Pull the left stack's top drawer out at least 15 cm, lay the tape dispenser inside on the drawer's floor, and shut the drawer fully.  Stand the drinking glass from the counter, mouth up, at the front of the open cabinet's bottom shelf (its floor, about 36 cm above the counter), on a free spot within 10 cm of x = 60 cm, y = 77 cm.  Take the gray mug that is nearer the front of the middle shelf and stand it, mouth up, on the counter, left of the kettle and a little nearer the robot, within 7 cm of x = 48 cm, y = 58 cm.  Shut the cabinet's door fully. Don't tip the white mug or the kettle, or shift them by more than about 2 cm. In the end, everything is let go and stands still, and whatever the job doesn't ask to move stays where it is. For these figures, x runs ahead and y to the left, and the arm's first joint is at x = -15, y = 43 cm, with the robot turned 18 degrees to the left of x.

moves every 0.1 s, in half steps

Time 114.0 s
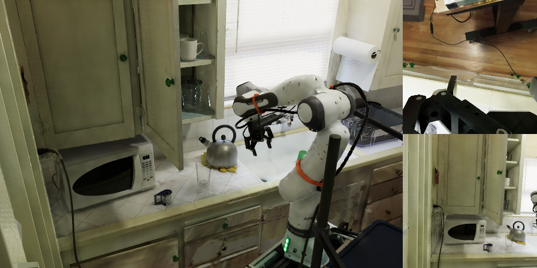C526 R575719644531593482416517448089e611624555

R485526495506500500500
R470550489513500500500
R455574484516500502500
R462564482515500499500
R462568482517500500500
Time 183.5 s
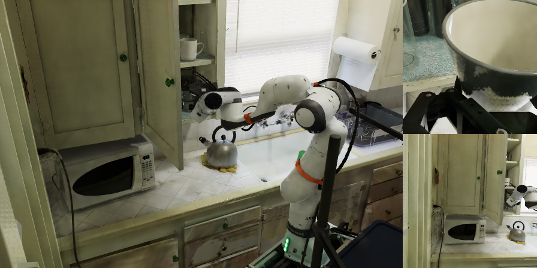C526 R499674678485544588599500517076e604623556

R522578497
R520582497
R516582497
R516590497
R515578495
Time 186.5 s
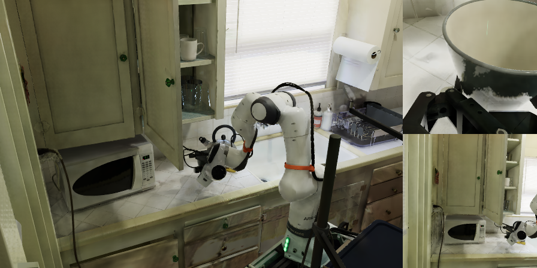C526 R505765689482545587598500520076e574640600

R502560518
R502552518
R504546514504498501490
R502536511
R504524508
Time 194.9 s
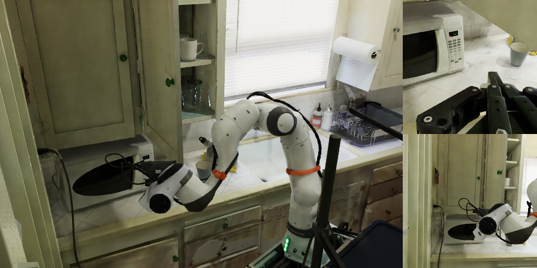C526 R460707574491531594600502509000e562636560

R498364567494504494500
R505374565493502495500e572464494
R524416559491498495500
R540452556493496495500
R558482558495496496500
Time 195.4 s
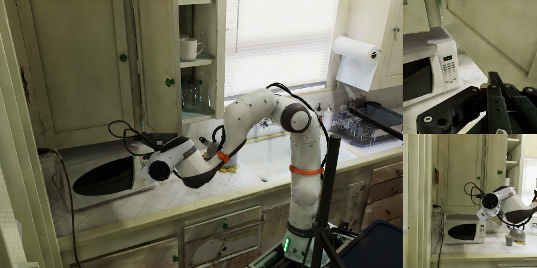C526 R464684586494533594600502505000e576629558

R572500561496494494500
R557506548498494495500
R561504551498492495500
R569504558498492495500
R576504563498490495500
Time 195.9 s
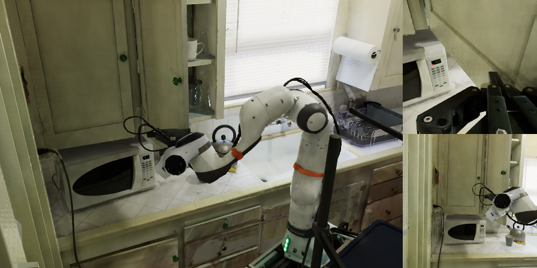C526 R475685594492533594600501508000e591625554

R562500552497492497500
R563498556497492497500
R564498559497490497500
R568500566498490495500
R559500557499492496500
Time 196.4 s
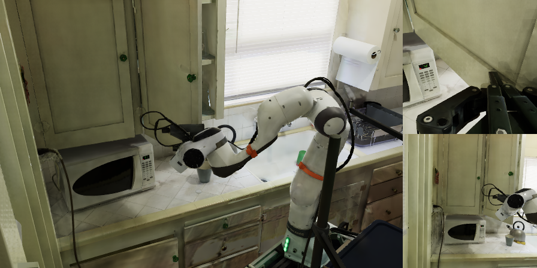C526 R485685603489534594599502511000e606624550

R558498563499492496500
R555498566499490496500
R555496574499488496500
R543494564501490496500
R543494570501490496500
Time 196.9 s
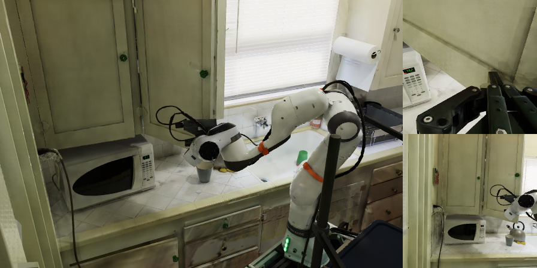C526 R497685615487535593599502513000e620626547

R541494576501490496500
R540492584501488496500
R532492573504490495500
R530492576504490495500
R529492580504490495500
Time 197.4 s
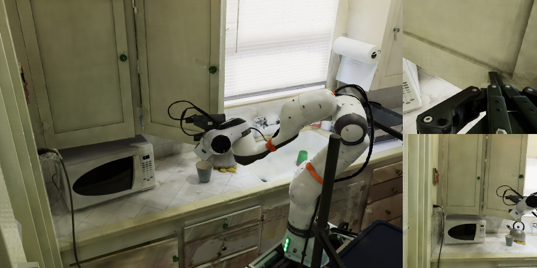C526 R505686628484535592599502517000e628628545

R526490588502490494500
R522490576502492494500
R520490581502492494500
R516490586504490495500
R515490596504490495500
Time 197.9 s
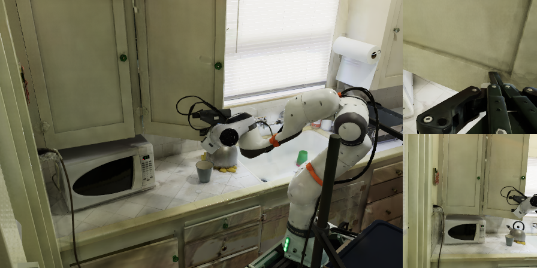C526 R510686642480535592598502520000e630629545

R511490582504492495500
R508490587502492494500
R502492592502492494500
R496492602502490494500
R491492592502492494500
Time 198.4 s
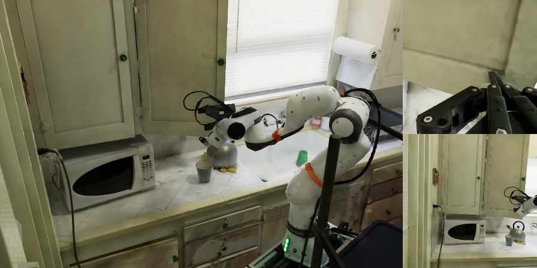C526 R515685655476535591597502524000e629628547

R486492601501494496500
R479492607501494496500
R474492618503492497500
R474494603503494497500
R469494608501494496500
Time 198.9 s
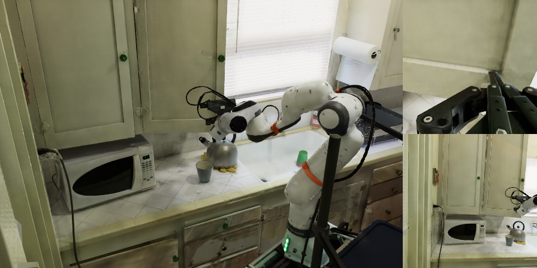C526 R515685670474535590596502527000e623626553

R464496610501494496500
R459494617501492496500
R464496604503494497500
R462498601503494497500
R462498590501494496500
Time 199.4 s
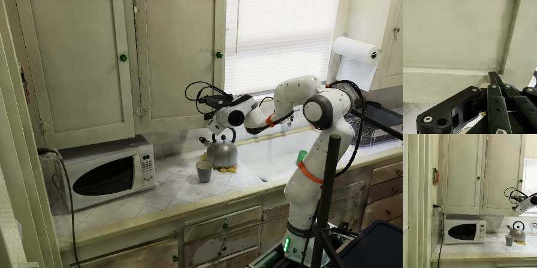C526 R512685684472534590596502529000e614624560

R463498582501494496500
R466498573501494496500
R469498565503494497500
R471500558503496497500
R473500552
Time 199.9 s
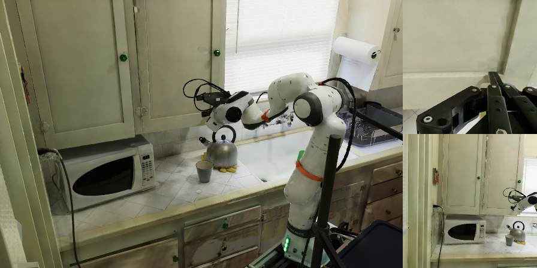C526 R509684692471534589595502530000e608623566

R477500543
R477500541
R478500539
R479500541
R478500543
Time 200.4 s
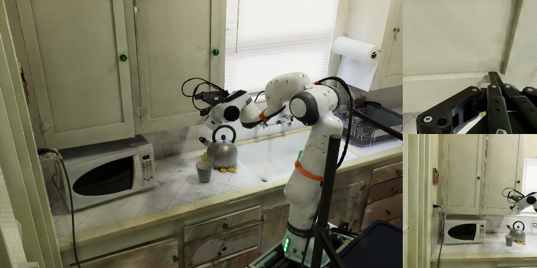C526 R508684695471534589595502530000e605623568

R480502538
R482502534
R484502528
R487502525
R488500523
